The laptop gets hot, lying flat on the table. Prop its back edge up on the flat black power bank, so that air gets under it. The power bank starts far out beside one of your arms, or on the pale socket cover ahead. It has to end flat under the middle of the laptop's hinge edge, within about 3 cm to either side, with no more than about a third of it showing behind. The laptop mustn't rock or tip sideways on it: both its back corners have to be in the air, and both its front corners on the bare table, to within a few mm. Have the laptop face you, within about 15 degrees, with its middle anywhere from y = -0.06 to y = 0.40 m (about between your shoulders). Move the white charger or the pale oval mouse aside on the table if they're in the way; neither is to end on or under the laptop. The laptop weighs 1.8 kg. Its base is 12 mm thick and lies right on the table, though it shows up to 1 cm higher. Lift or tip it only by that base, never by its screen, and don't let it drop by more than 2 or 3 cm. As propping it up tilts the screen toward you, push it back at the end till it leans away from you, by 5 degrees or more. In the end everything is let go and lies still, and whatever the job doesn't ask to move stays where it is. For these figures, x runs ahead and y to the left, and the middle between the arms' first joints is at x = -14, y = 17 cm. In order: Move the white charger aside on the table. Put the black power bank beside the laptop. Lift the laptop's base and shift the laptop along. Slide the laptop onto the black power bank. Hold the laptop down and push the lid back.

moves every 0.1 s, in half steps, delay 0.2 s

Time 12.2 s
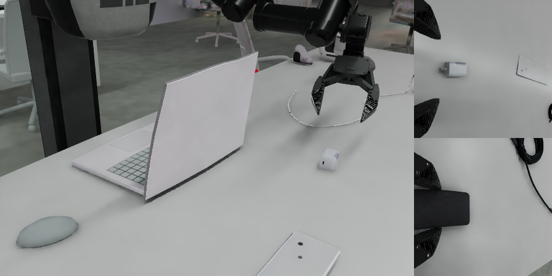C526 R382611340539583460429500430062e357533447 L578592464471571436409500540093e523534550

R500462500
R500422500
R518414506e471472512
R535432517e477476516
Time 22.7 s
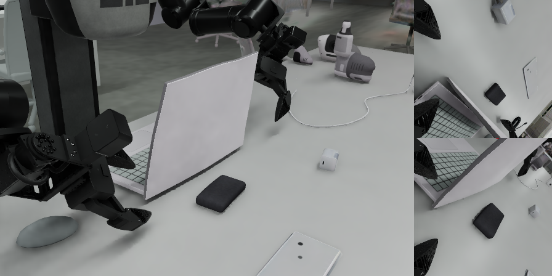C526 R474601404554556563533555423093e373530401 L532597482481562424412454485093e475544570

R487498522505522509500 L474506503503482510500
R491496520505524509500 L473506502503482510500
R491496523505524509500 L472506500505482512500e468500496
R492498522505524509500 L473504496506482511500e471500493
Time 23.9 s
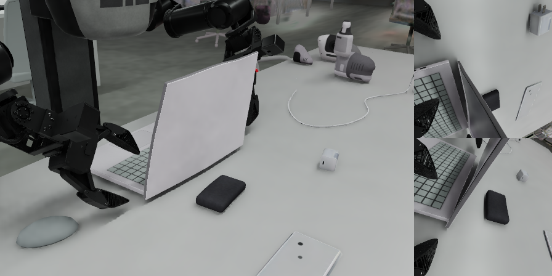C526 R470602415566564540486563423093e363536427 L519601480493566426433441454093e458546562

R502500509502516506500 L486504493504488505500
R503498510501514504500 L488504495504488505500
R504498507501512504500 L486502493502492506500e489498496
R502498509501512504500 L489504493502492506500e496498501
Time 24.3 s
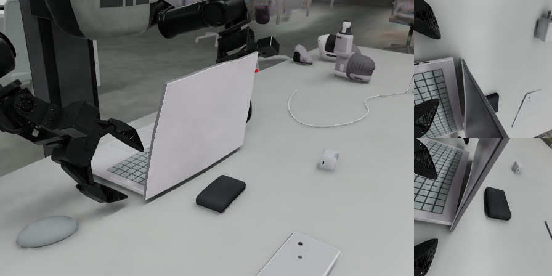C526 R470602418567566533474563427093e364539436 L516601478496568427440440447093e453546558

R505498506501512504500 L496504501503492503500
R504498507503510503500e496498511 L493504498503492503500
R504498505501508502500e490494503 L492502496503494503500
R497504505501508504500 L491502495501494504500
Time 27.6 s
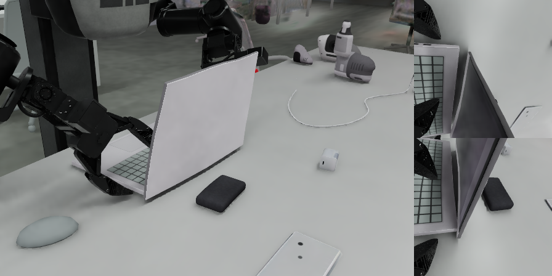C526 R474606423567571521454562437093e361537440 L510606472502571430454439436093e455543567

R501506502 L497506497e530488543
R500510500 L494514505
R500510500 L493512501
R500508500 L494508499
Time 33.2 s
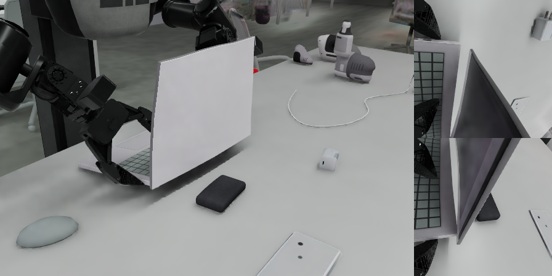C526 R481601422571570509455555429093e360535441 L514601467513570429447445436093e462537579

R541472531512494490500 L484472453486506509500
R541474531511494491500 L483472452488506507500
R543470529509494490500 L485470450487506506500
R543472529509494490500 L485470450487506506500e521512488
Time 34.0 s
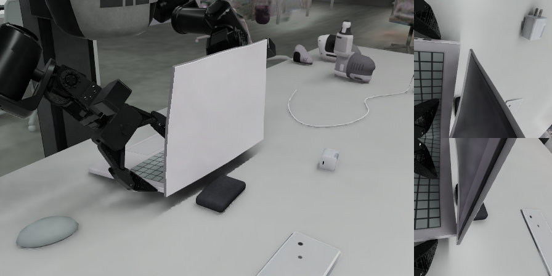C526 R489601416571569509455555430093e367541436 L521601462513569429447445436093e469542574

R540474532511492491500 L482470450487506506500
R540474532511494491500 L480472451488508507500
R538472533509494490500 L479472453488508507500
R535472536509494490500 L476472455487508506500
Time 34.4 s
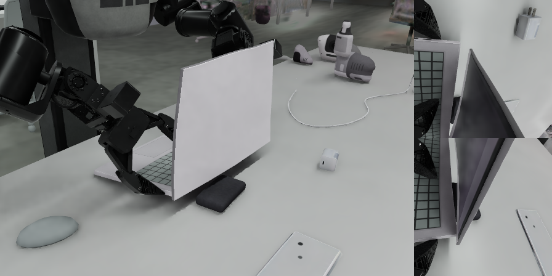C526 R492601414571570509455555430093e370542433 L524601460514569429447445436093e472543572

R528480534512494493500 L475480464489506509500
R521488529513494494500 L476486471491506510500
R515490524513494494500 L479490478491506510500e517500502
R510492518511494494500 L484490484489506509500e518496506
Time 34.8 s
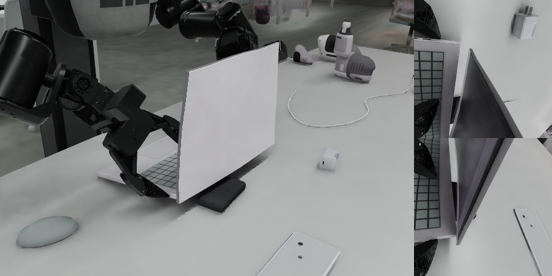C526 R493602413571570511455557431093e372543431 L526602458512570429449443436093e475544570

R505494512508494494500 L488492489491506505500
R501498507506496495500 L492498494494506505500
R497500500 L498500501497504505500
R491502492504498502500 L503500510
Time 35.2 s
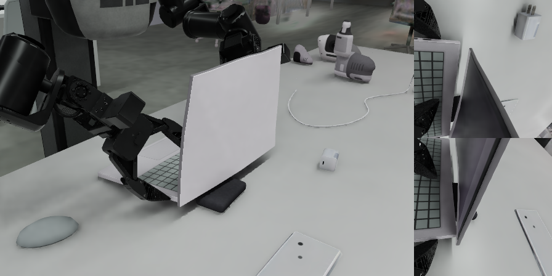C526 R493602413572568515458560432093e372543429 L526602458509568427449440438093e477544571

R486510499 L496508514
R486514502 L489516515
R482518513 L483518514
R478518518 L479516512
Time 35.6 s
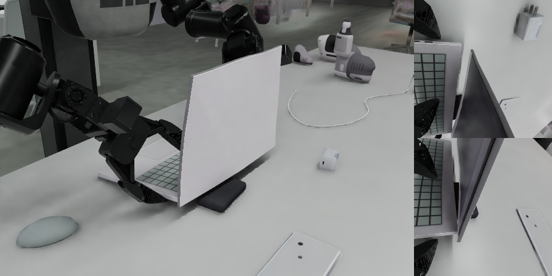C526 R491603412572567516458561433093e371542429 L526603460507567426449439440093e477543573

R478514518 L479514512
R478512518 L477512514
R486508514 L485506510
R493506516 L486504502
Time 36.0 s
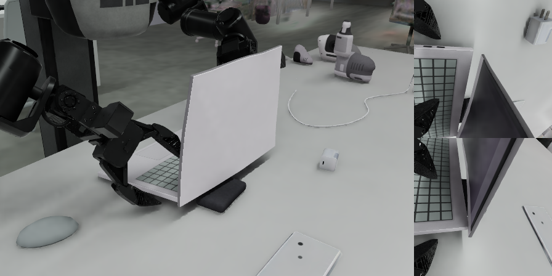C526 R488605415572568516458561433093e368540431 L522606463507567426449439440093e475541575

R498504520 L483502496
R499504524 L479502494
R502500522 L484498490
R506496516 L490494488
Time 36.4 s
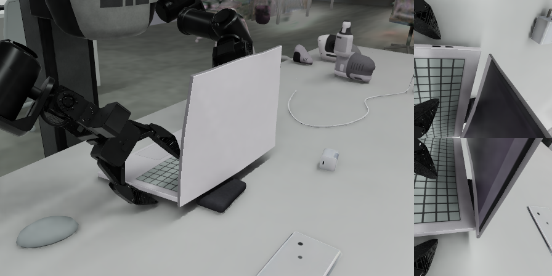C526 R487606418572568516458561432093e367540432 L519606463507567426449439439093e472541576

R507494512 L493492488
R513486518500500497500 L492484484
R516478523501500494500 L488476476496502498500
R519474529501498492500 L483472473493502498500
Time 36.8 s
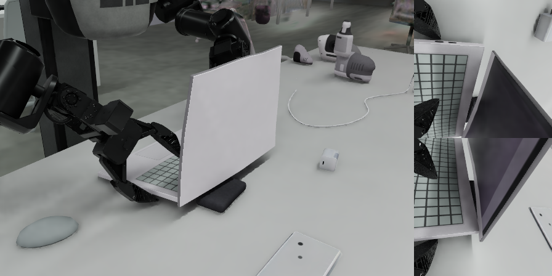C526 R487606418571569515457559432093e367540434 L518607462508569428449440438093e471541575

R521472535501498492500 L476470471490502498500
R518470534502496490500 L473468473489504499500
R515468534503496487500 L473466473487504497500
R515472534504496489500 L473470473487506500500
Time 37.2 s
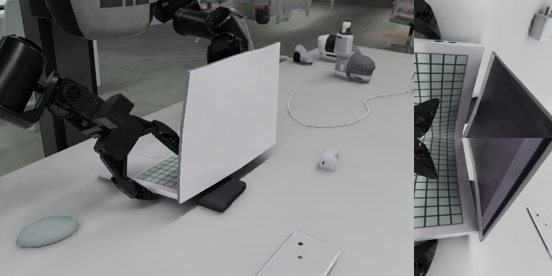C526 R487605418571569511456557430093e366540435 L519605462512569428448443437093e470541575

R515476534506496492500 L471474475490506503500
R517478533508494494500 L473476473491506505500
R517480533508494494500 L473478473491506505500
R518478532506496492500 L473476473491506505500
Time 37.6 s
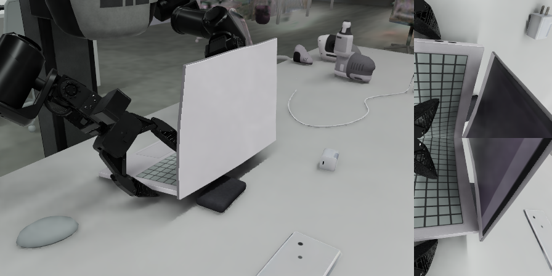C526 R487604419572568510457556430093e365539436 L519605462513568428447443437093e469540576

R518478532508496491500 L473476473489504506500
R518478532508496491500 L474476472489504506500
R518478532506496492500 L474476472489506506500
R516478531506496492500 L473476473490506503500
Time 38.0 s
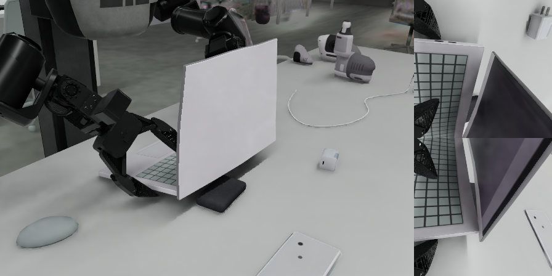C526 R487604419573568510457557430093e365539436 L519605462513568428447443437093e469540576

R517478533506496492500 L473476473490506503500
R517478533508496494500 L473476473491504505500
R517478533508494494500 L473476473491506505500
R518478532506494492500 L474476472491506505500
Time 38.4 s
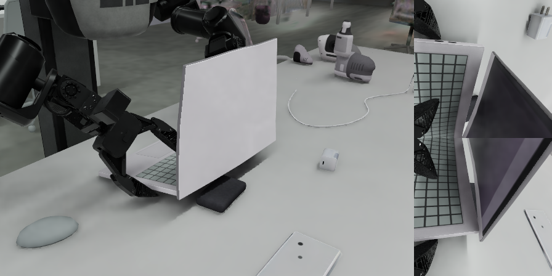C526 R487604419573568510457556430093e365539436 L519605462513568428447443437093e469540576

R519476529508496491500 L474474472488506505500
R519476529508496491500 L474474472488504505500
R518478532506496492500 L473476473489506506500
R518478532506496492500 L473476473491506505500
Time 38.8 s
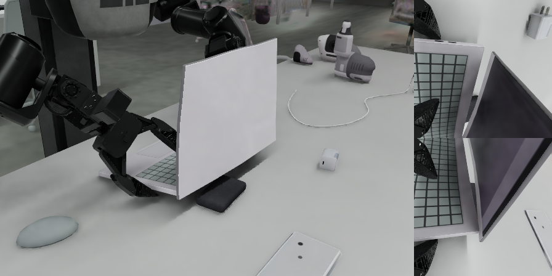C526 R487604419573568510457556429093e365539436 L519605462513568427447443437093e469540576

R517478530506496492500 L473476473491506505500
R517478530506496492500 L473476473491504505500
R518478532508496494500 L473476473489504506500
R518478532508496494500 L473476473489506506500
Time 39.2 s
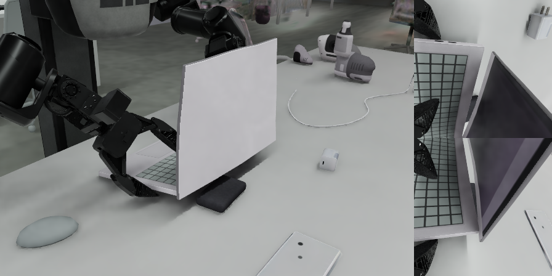C526 R487604419573568510457556430093e365539436 L519605462513568428447443437093e469540576

R517478530508496491500 L474476472489506506500
R517478530508496491500 L474476472489506506500
R517478530506496492500 L474476472490506503500
R517478530506496492500 L474476472490506503500
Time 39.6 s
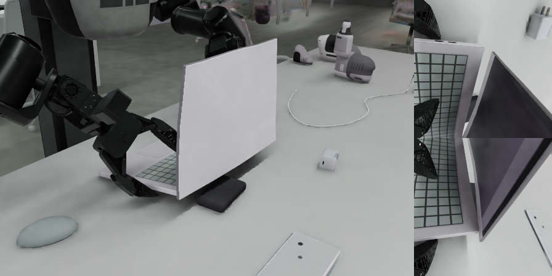C526 R487604419573568510457557430093e365539436 L519605462513568428447443437093e469540576

R517478530506496492500 L473476473491504505500
R517478527508494494500 L472476469489504506500
R518480522508494494500 L472476466489504506500
R517480514508494494500 L471476459489504506500
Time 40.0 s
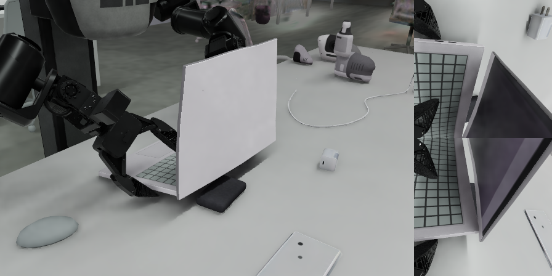C526 R487605419572568511457557430093e365539435 L519605462513568428447443437093e469541576

R519478507506494492500 L469476453491504505500
R520476502506494492500 L465476451489504506500
R519476505506494492500 L466476453489502506500
R519476505506494492500 L467478454491502505500
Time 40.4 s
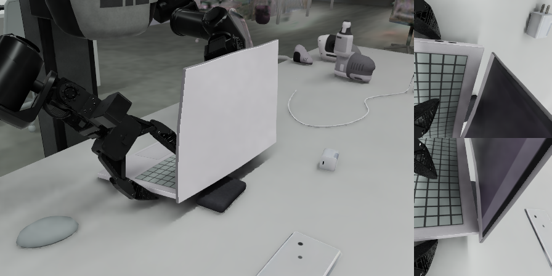C526 R487605416572569512458557429093e366539433 L519605459514568428448443436093e468542574

R519476507506494492500 L469476453490504503500
R518476506506494492500 L468474452488504505500
R519478507506494492500 L469476453489502506500
R519478505506494492500 L469476453491502505500e506506492
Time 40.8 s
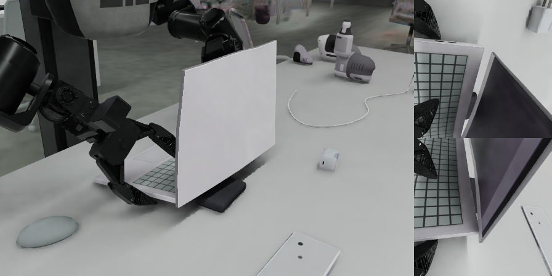C526 R487605412571569514459557428093e367539429 L518605456515568428449443435093e468543571

R519478507508494491500 L469476453490502503500e511504494
R519476505506494492500 L466474453488504505500
R518478506506492492500 L464476454489504506500
R519476505506492492500 L466476453491504505500
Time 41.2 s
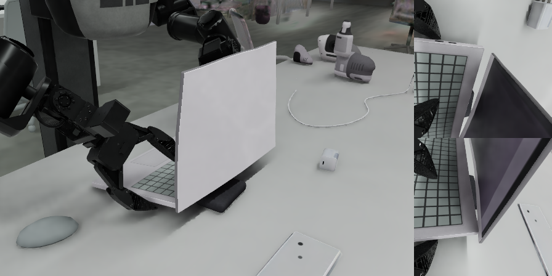C526 R487605408571569515460557428093e368539426 L517605453517568428450443434093e468544570

R518478506506494492500 L468476452491504505500
R519478507506494492500 L469476453490504503500e508506491
R519478507506494492500 L467476454490504503500e511504494
R519478505506494492500 L464476454489504506500
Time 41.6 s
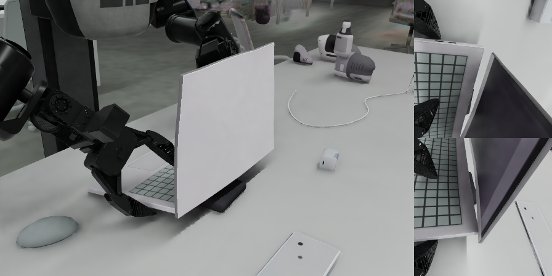C526 R487605404571569517462557427093e369539422 L517605449519568429451444433093e468545567

R519478505506494492500 L464474454489504506500
R519478505506494492500 L467474454489502506500
R518478506506494492500 L469474453491502505500
R517478512506494492500 L469476456490504503500e514504491
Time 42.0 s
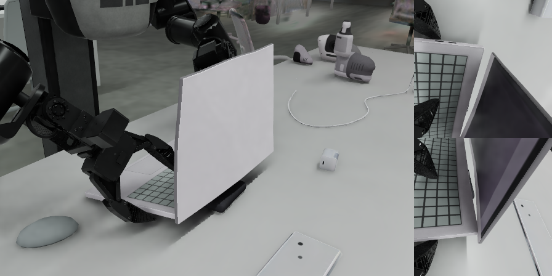C526 R487605400571568518463557427093e370538419 L515605445519568429453443432093e469546566

R519478513506494492500 L471474459490504503500e519502497
R518484516509494495500 L472482469492506506500
R517490514509496498500 L477488475492506509500
R513494513509496498500 L483494483495506509500
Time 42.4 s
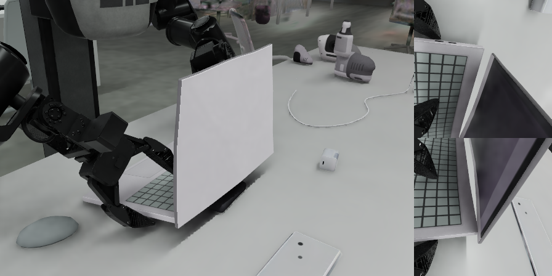C526 R487605398570569519463557427093e372538416 L515605443519568429454443432093e471547565

R508498509509496498500 L488498489495504509500
R504498505507496496500 L493500498495504507500
R500500497505498496500 L498502504495502504500e520494515
R495500491 L503502510e518492519
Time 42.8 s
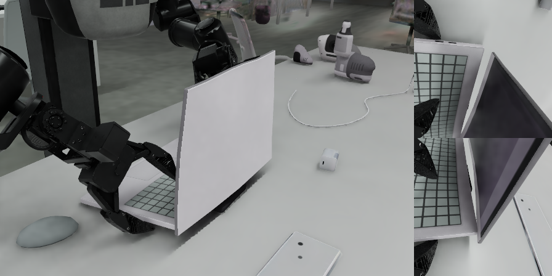C526 R487606397569569523464560428093e373538414 L514606443515568428456440434093e472547565

R491500486 L507502518
R489494481 L510492518
R487486482499500498500 L511484519499500496500
R458462509 L472460531
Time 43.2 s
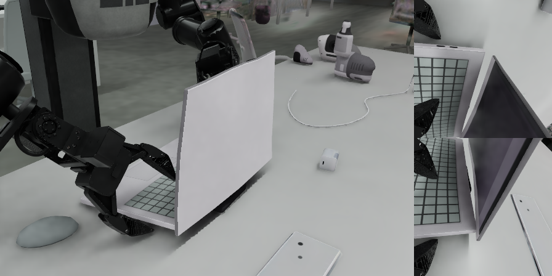C526 R486605394570567524465561429093e370535413 L515605446514567427456438435093e473544570

R427444537 L435442544
R445466530 L446460529
R478492511 L483486511
L505498503
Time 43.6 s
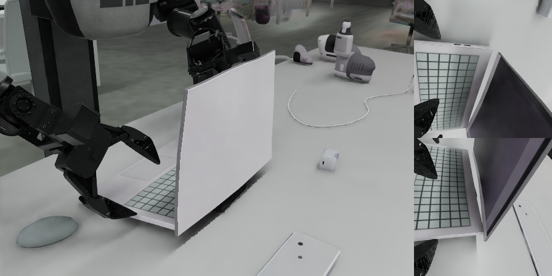C526 R477597398571567524466561429093e364532415 L507598452514567427455438435093e470541575

hold
hold
hold
hold
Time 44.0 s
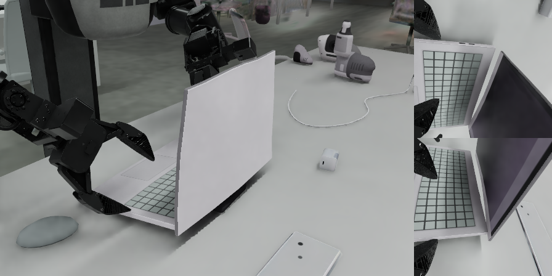C526 R477596399571566523467560427093e361531416 L507597452515567427455439435093e469540577

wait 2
R516466523490490491500
R533430546482482481500
R540412558479476478500
R539412556478476477500
R539412556478476477500
R537416560479476478500
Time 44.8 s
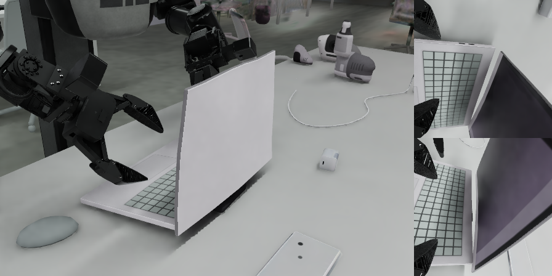C526 R484581408577559525485553417093e359529416 L507597452515567427455439435093e469540577

R539414559478476477500
R540412560478476477500
R525448536487486487500
R510482512496494495500
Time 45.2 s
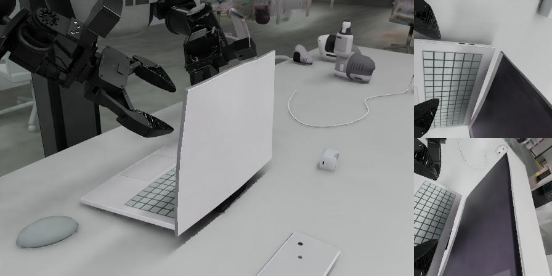C526 R492563420581551529508540409093e359527414 L507597452515567427455439435093e469540577

hold
hold
hold
hold
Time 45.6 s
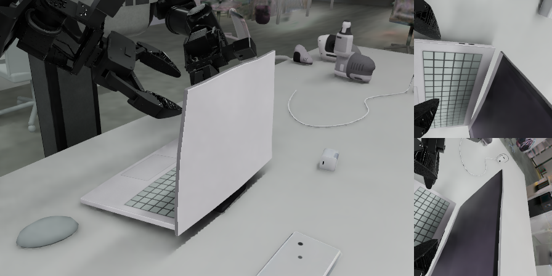C526 R493562421581550530510539408093e359527413 L507597452515567427455439435093e469540577

R507494502493494495500 L489502499
R514490507488490489500 L479504497500502500500
R516488510487488487500 L466506494
R513488513490486488500 L468504493500504503500
R516488510490486488500 L465504493
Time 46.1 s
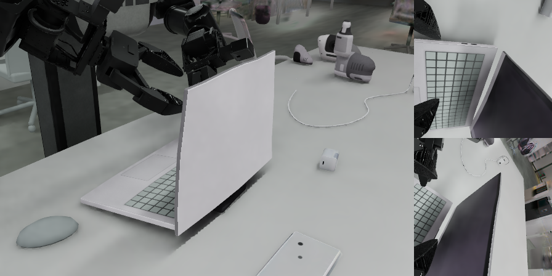C526 R496559422583546532519531407093e360526410 L504598452515567427454440435093e467540577

R516490507488486489500 L468502493
R516490510488486489500 L465504493
R515488508487488487500 L466504494498502501500
R515490508487488487500 L466504494
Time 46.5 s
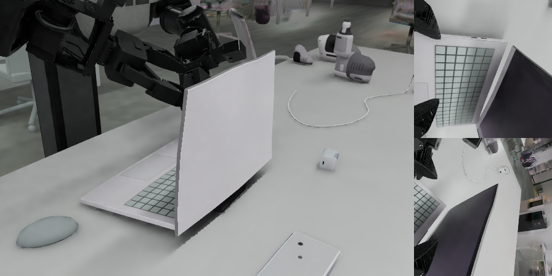C526 R499557423583542536529522407093e361525408 L500599451514567427454440435093e465539577

R515490508488486489500 L468504493498504501500
R516490507488486489500 L473508496
R516488507488486486500 L483512501
R515490508488488486500 L487518506
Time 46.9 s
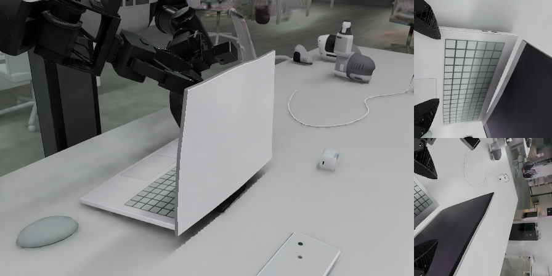C526 R502554425583537541541508409093e363525405 L494601451513567426453439436093e463539577

R516492507488488489500 L489518506
R520494499493492495500 L491512505
R522498489 L493506501
R524498485 L493504501
